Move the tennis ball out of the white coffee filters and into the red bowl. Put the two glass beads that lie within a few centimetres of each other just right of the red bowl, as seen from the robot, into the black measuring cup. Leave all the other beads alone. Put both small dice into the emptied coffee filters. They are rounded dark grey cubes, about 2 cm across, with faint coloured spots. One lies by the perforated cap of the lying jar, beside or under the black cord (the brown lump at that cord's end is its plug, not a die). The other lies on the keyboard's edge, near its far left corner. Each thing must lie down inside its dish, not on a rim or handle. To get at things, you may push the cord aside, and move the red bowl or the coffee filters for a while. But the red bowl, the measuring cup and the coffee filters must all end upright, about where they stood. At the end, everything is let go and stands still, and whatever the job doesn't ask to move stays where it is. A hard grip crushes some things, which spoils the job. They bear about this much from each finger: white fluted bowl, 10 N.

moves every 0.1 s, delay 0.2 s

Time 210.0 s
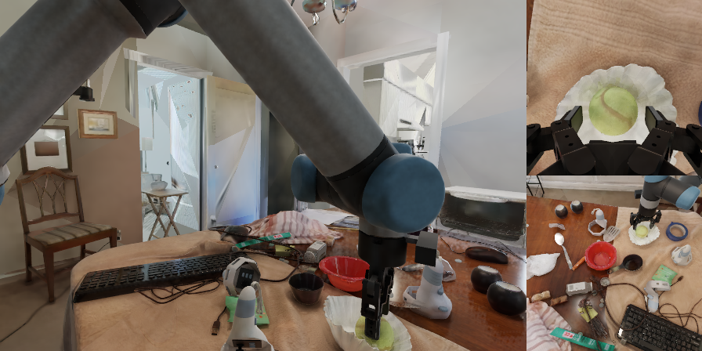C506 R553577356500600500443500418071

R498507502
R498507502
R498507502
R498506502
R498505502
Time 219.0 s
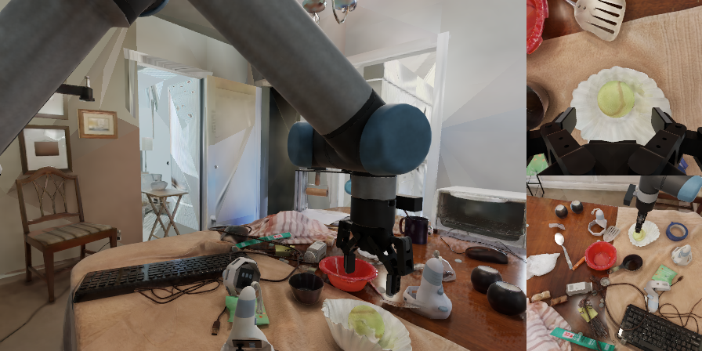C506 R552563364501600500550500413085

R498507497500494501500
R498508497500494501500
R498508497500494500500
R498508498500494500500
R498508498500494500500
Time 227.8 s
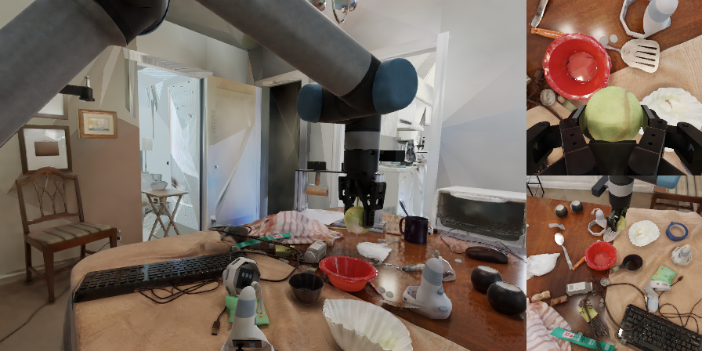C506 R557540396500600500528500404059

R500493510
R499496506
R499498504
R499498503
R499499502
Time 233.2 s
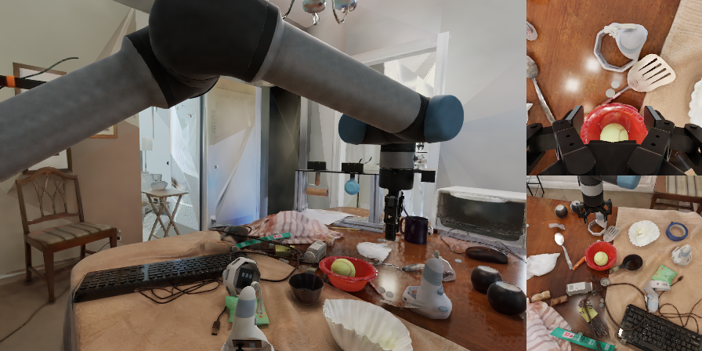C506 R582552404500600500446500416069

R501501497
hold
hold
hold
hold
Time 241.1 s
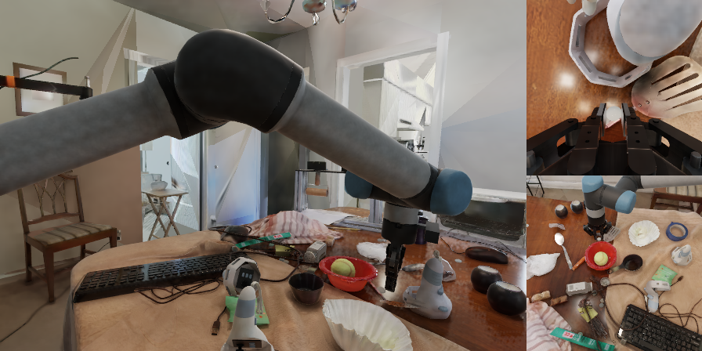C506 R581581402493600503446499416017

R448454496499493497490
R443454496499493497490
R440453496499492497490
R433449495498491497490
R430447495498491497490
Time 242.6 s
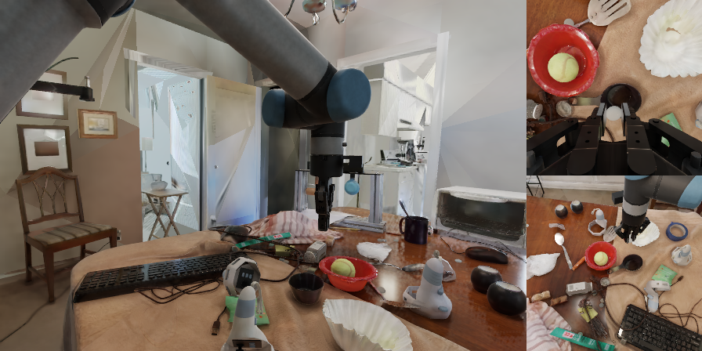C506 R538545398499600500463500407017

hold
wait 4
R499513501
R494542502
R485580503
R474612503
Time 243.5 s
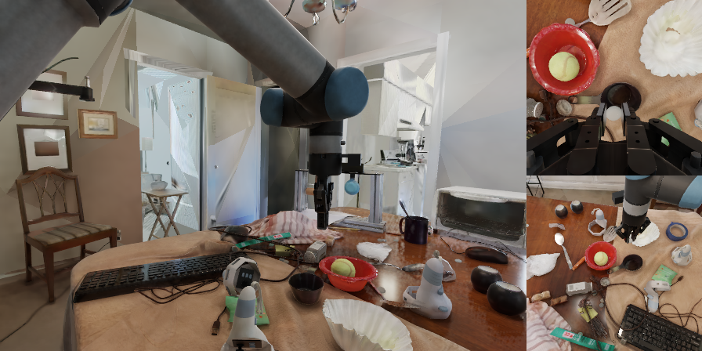C506 R537544398500600500463500407017

R466624500
R471599499
R473579497
R481551498
R488532498
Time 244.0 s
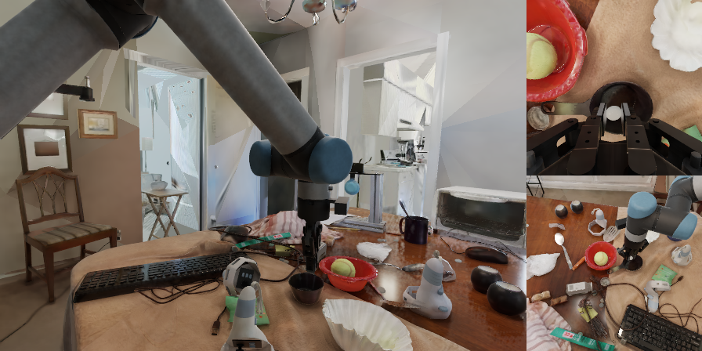C506 R532570399500600500463500407017

R493519499
R496511499
R497507499
R498505499
R498504499
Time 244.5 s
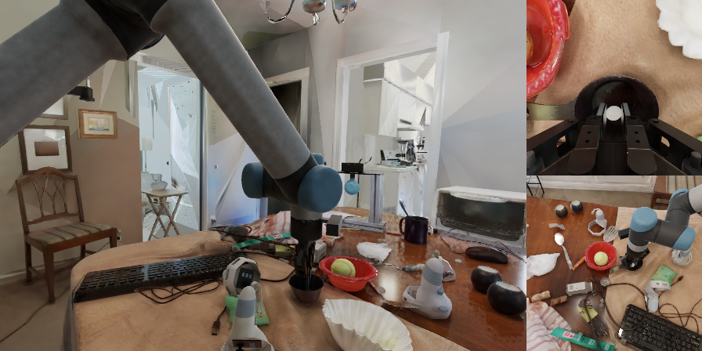C506 R528581398500600500463500407017

R499503500
hold
hold
hold
hold
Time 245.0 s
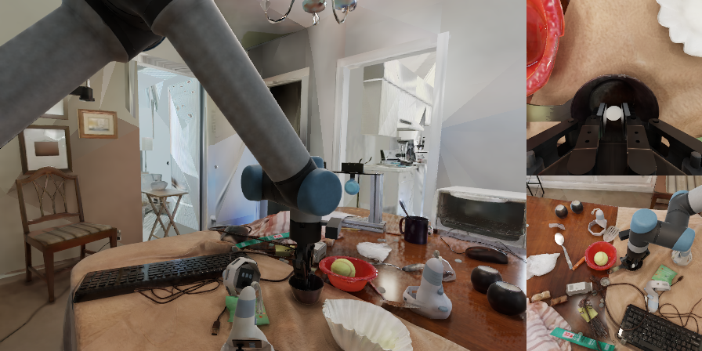C506 R527583398500600500463500407017

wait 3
R500498500501500500514
R500498500500500500511
R500498500500500500511
R500498499500500500511
R501489499500500500509
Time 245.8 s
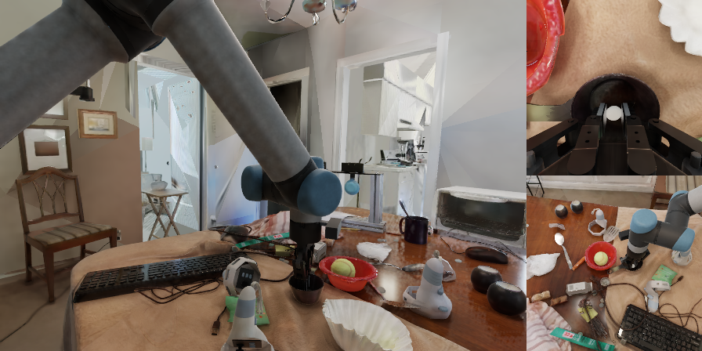C506 R527583398500600500463500407018

R502479500
R511467501
R521458503
R538451505
R552448507
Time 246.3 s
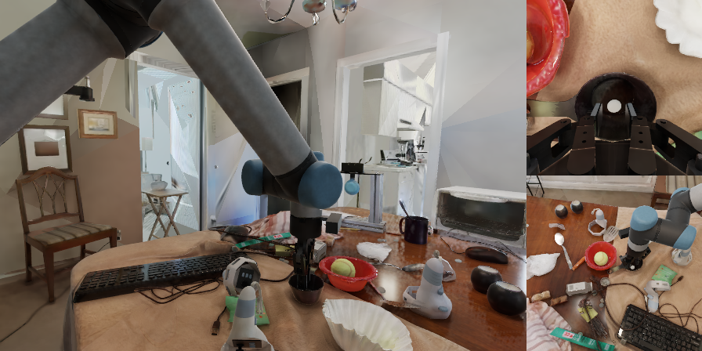C506 R527579398499600500463500407028

R563446509500501500500
R570445509
R573446509
R574447509
R571450509500501500500
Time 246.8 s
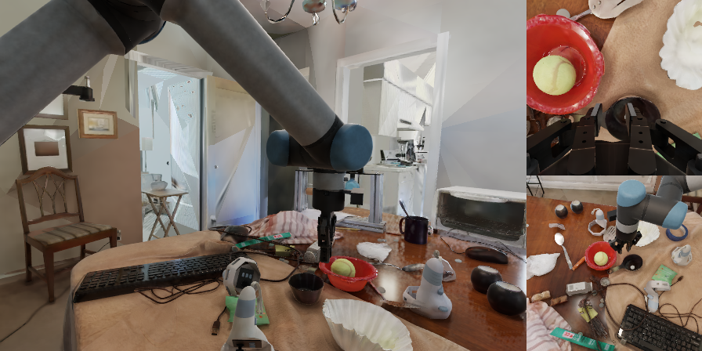C506 R543563401500600500463500407028

R567453508
R560459507
R553464506
R538475503
R525485501
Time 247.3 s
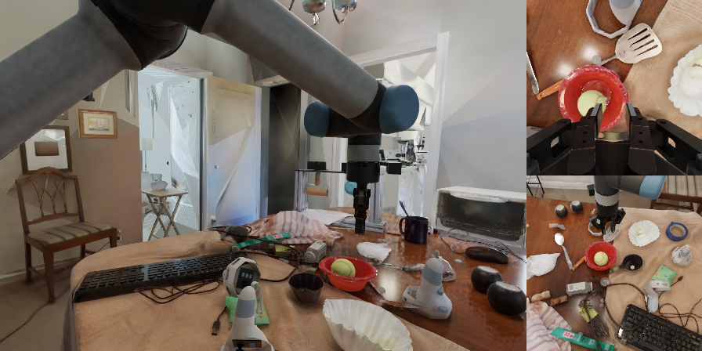C506 R563547405500600500462500407028

R514494500
R508499499
R504502499
R503504498
R502504498
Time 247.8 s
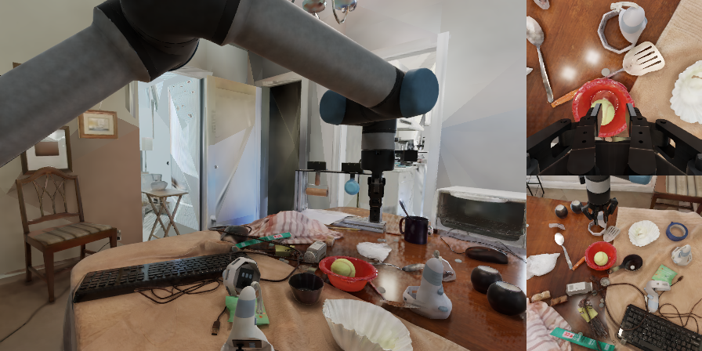C506 R571541406500600500462500407028

R501503499
R500502499
hold
hold
hold
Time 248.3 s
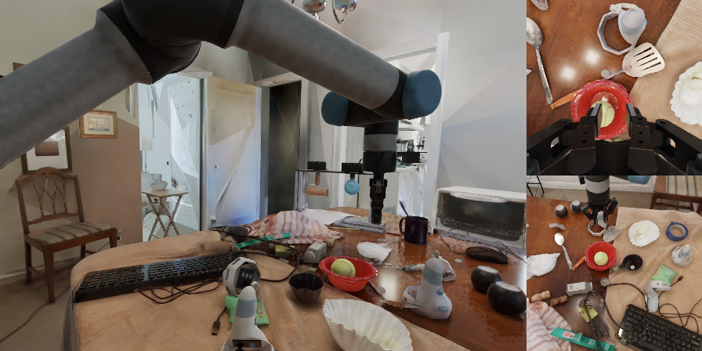C506 R571542405500600500462500408028

hold
R508522502
R525570506
R539620507
R535609506
R531608504
R520574502
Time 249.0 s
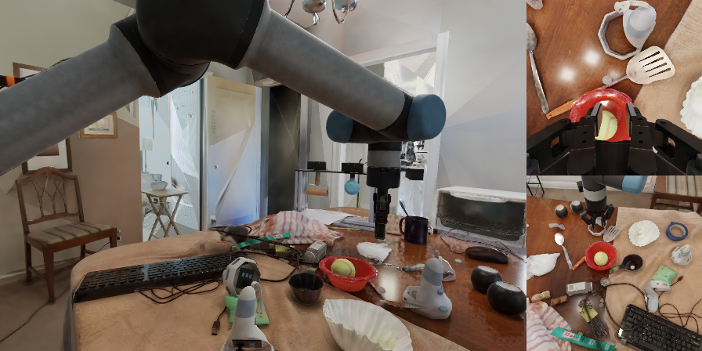C506 R574551406499600500462500408028

R513547501
R507526501
R504512501
R503505501
R502502501
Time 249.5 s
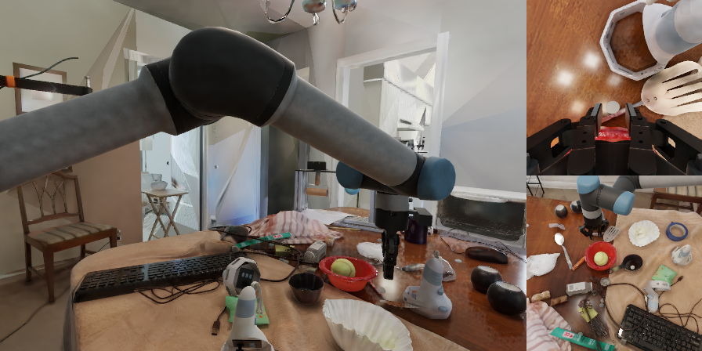C506 R582578407499600500462500408028

hold
hold
hold
hold
hold
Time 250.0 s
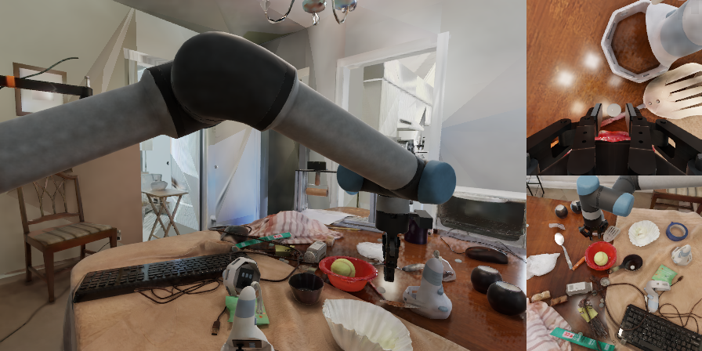C506 R582579407500600500462500408028

hold
R500504499
R500509499
R500512499
R500516499
R500517499
R499517499
R499513499
R499512499
R499511499
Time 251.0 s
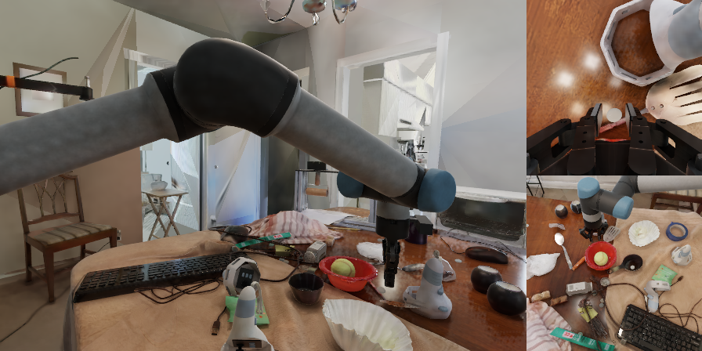C506 R583582407500600500462500408028

R499512499
R499510499
R499510499
R499509499
R499509499
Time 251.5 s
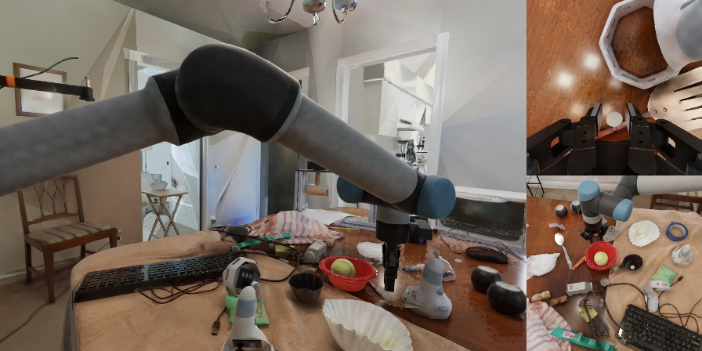C506 R583585407500600500462500408028

R499507499
R499507499
R499507499
R499506499
R498505500
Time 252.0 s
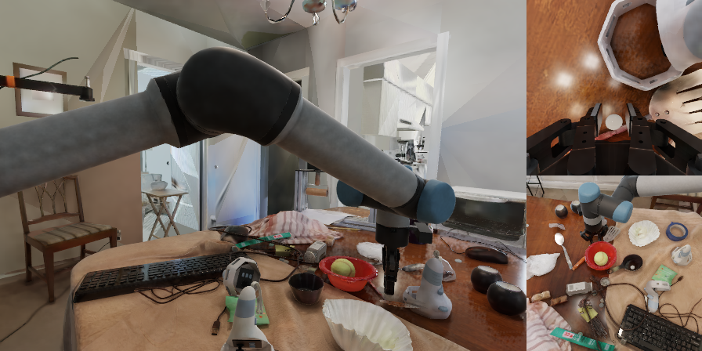C506 R583587407500600500462500408028

R497504500
R496503500
R496503501
R495502501
R495501502
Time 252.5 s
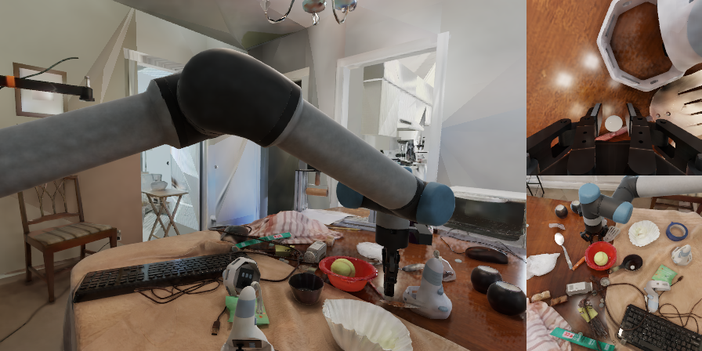C506 R583588407500600500462500408028

R495500502
R495499503
R494499503
R493499504
R493499504
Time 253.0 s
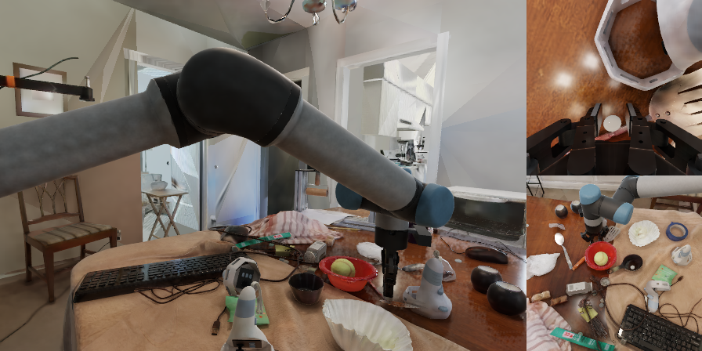C506 R582589407500600500462500408028

R492499504
R493499504
R494499504
R495499504
R496499503
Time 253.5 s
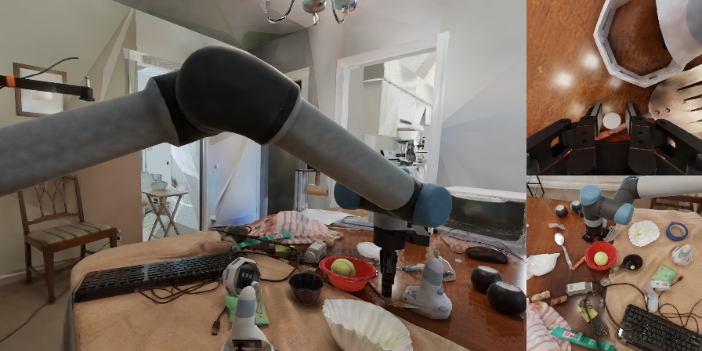C506 R581589407500600500462500408028

R496499503
R496499503
R496499503
R496499503
R497499502
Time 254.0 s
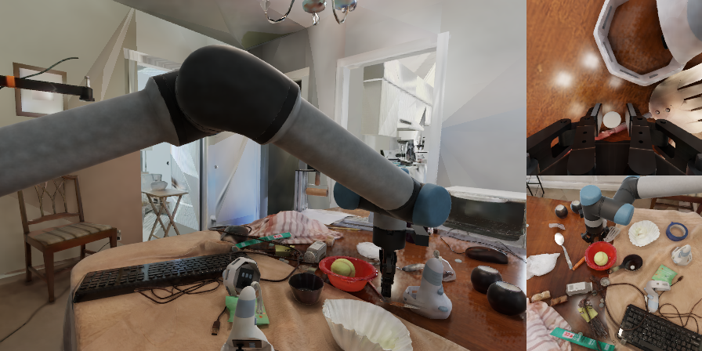C506 R581589407500600500462500408028

R498499501
hold
hold
hold
hold
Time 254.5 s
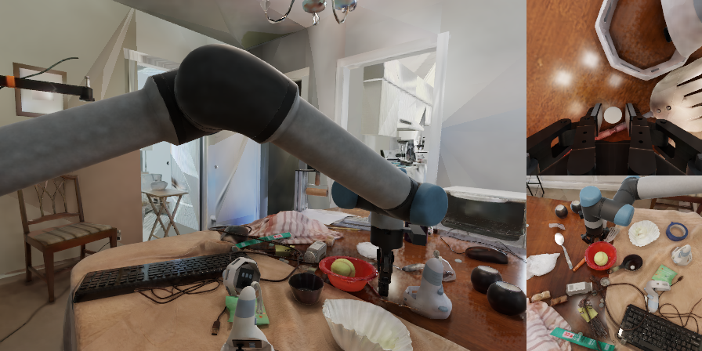C506 R580589408500600500462500407028

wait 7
R501500500500501500472
R501500500500501500472
R501500500500501500472
hold
R500501500500500500481
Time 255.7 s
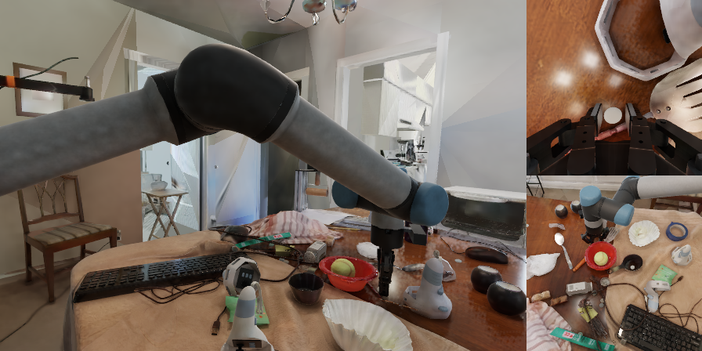C506 R580588408500600500462500408024

R499502500500500500481
R499502500500500500481
R499502500
R499502500
R499502500
R499502500
R499492500
R499482500
R499466500
R499452500
R493439499
R486430497
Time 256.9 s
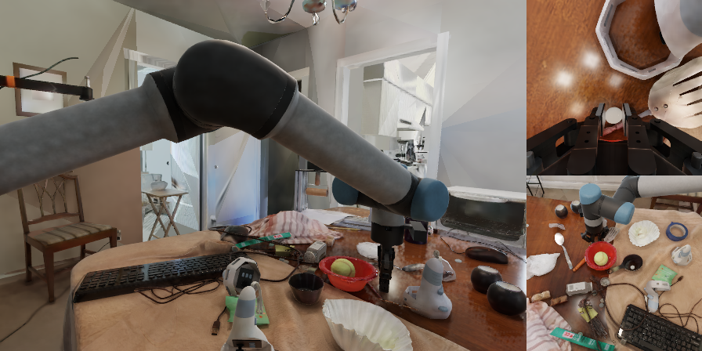C506 R580585408500600500461500408020

R470430494
R455433491
R443437489
R435441488500499500490
R431443488
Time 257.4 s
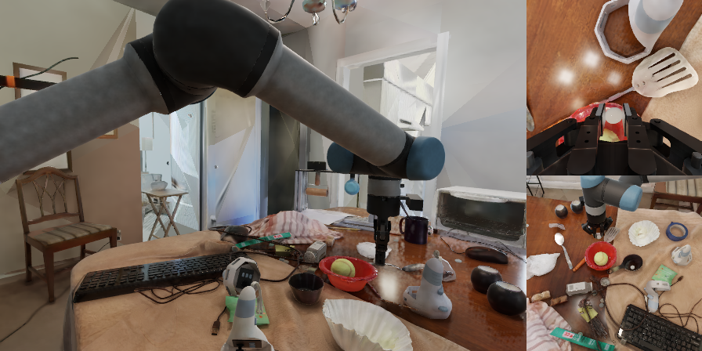C506 R574567406500600500461500408020

R430444487
R433447488
R436450488500498500490
R442455490
R448460491
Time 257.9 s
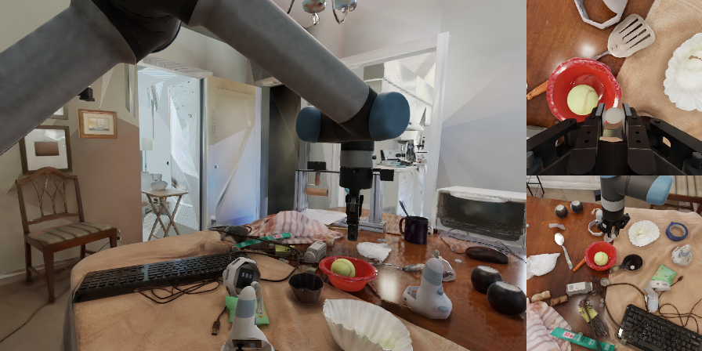C506 R555550402499600500461500408020

R462471494
R475480497
R486488499
R492493501
R496495501
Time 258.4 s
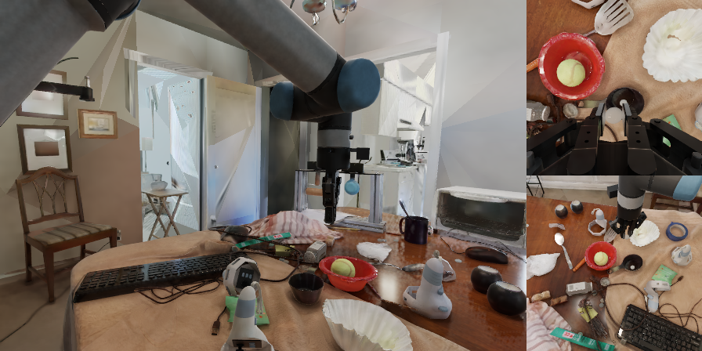C506 R542541399499600500463499407020

R497496501
R498497501
R499498501
hold
hold
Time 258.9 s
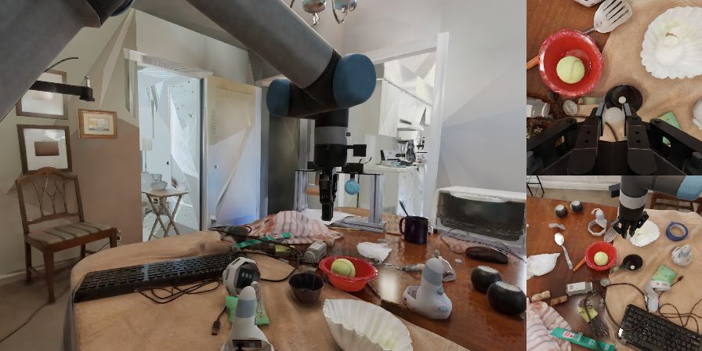C506 R540539399499600500463500407020

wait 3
R500511500
R497537501
R492572500
R483606498
R474626495
R476604494
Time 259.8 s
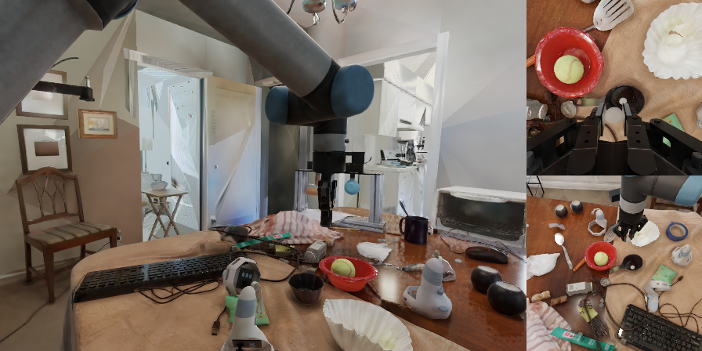C506 R539546399500600500463500407020

R472597492
R475576492
R481554494
R487536496
R492521497
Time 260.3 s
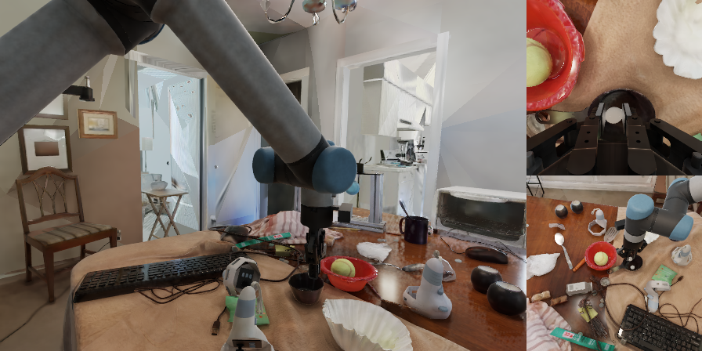C506 R533575398500600500463500407020

R495512498
R497508499
R497506499
R498505499
R498503499
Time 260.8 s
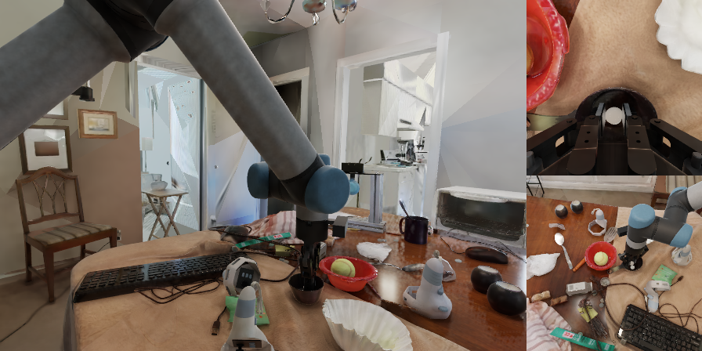C506 R531581397500600500463500407020

hold
hold
hold
hold
hold
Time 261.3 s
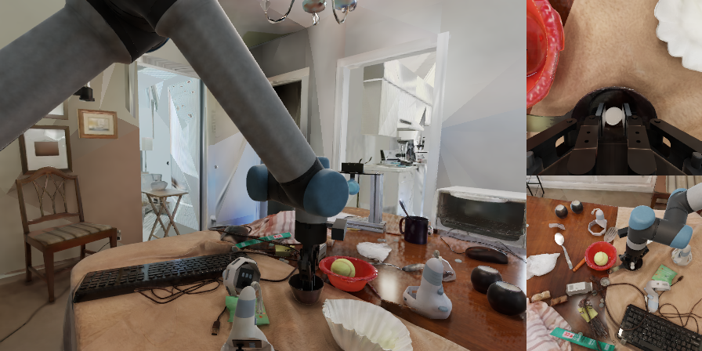C506 R530583397499600500463500407020

R501499500500500499514
R501498500500500499508
R501498500500500500508
R501498501500500500508
R501489501500500500507
R501480501
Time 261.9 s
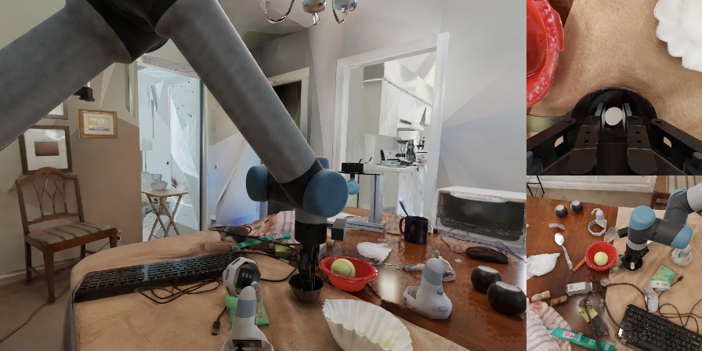C506 R530583397500600500463500407025

R501466508
R502456514
R503449531500507500500
R504446545500514500500
R504445558500520499500
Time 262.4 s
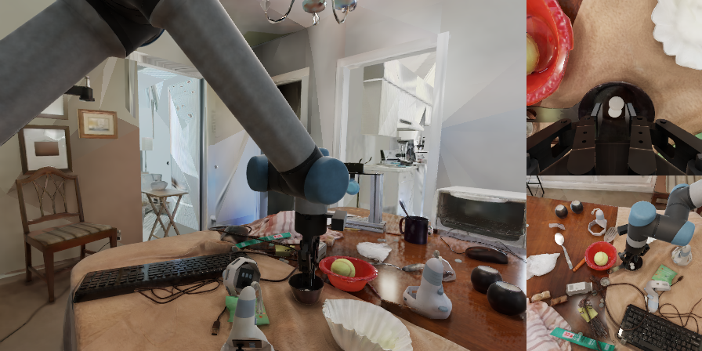C506 R530576398499600500463499407028

R504445566500525499500
R504445569500527499500
R504445571501528500500
R504450568500527500500
R503453565500526500500
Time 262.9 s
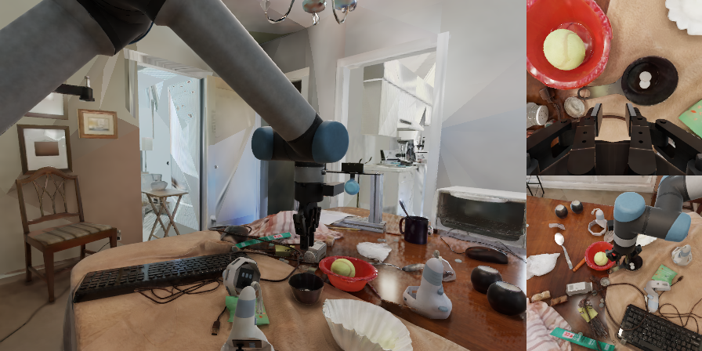C506 R531560415500600500445500417028

R502459558500523500500
R502464552500521500500
R501475537500515500500
R501485524500510501500
R500493513500505501500
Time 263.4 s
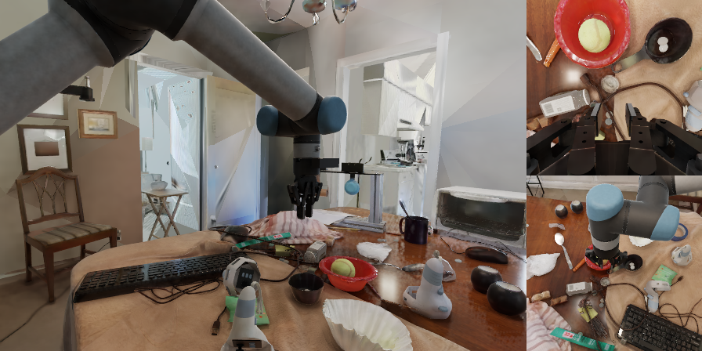C506 R532546433500600500425500434028

R500498506
R500500503
hold
hold
hold
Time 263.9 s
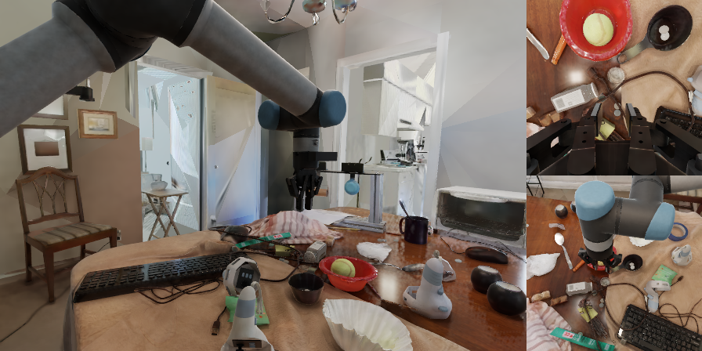C506 R532543438500600500421500439028

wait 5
R500502500500502500500
R501507502500506500500
R502516505500513500500
R503526508500522500500
R504536511500530499500
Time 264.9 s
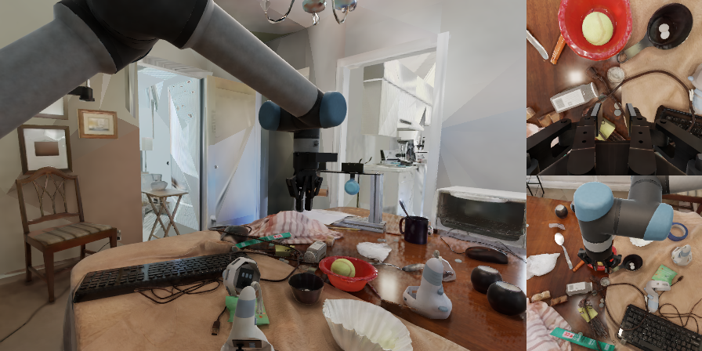C506 R532544438499600500420500440028

R505544513500536499500
R505550514500541499500
R504554515500544500500
R503555514500545500500
R503553513500543500500
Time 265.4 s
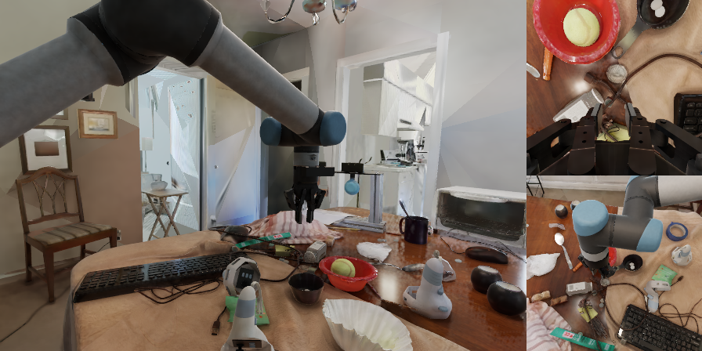C506 R533553441500600500407500463028

R502548512500539500500
R501541510500533499500
R501531508500525499500
R501520505500517499500
R501511503500510500500
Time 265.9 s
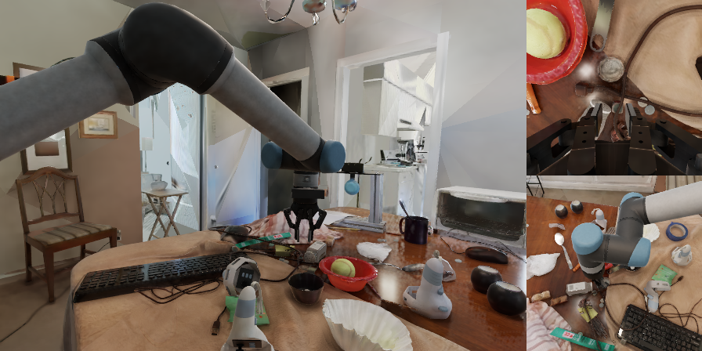C506 R533570445499600500400500509028

R501505502500505500500
R501502501
hold
hold
hold
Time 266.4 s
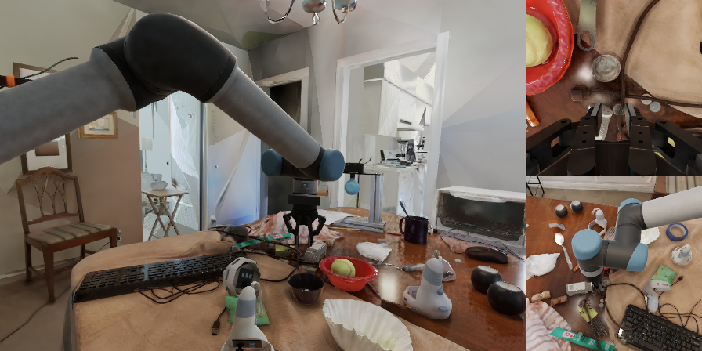C506 R533574446500600500402500520028

R501503495
R503505490
R503507487
R505508483
R506508480
R507506480
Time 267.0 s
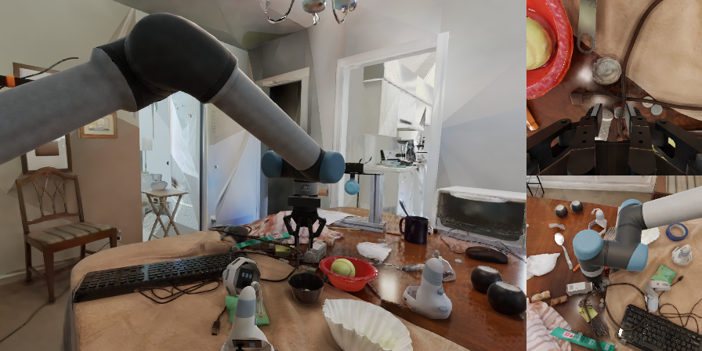C506 R534575444499600500402500520028

R506509482
R506511484
R505511488
R504513491
R503515494
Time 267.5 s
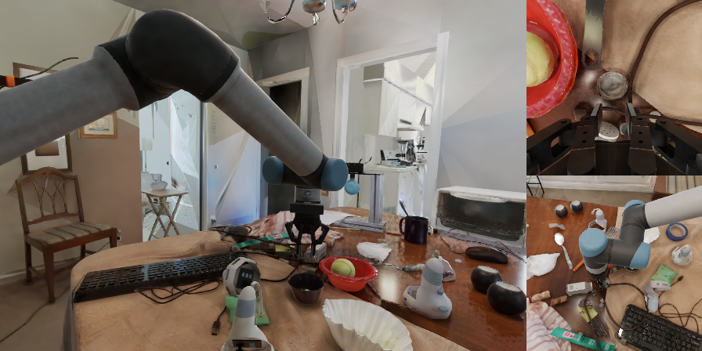C506 R535579440499600500402499520028

R502516495
R502515496
R498511498
R495508499
R492505501
